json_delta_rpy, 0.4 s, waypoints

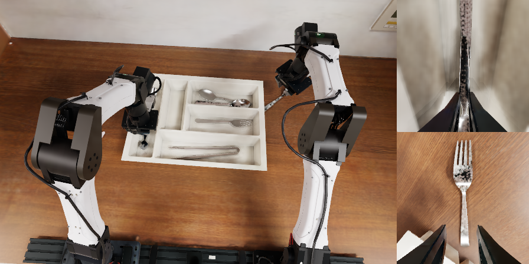R 531 -263 75, 15 2 -99, -75 -65 -13, 34. L 366 189 23, -2 0 -100, 0 -100 0, 11. Camera -6 7 794, 45 1 -90, 6 -100 2

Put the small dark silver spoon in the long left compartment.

{"right": {"position": {"x": 5.1, "y": 0.4, "z": -14.7}, "rotation": {"roll": -1.5, "pitch": 1.1, "yaw": 0.4}, "grip": 0.38}, "left": {"position": {"x": 0.0, "y": -0.1, "z": 0.0}, "rotation": {"roll": 0.0, "pitch": 0.0, "yaw": -0.1}, "grip": 0.27}}
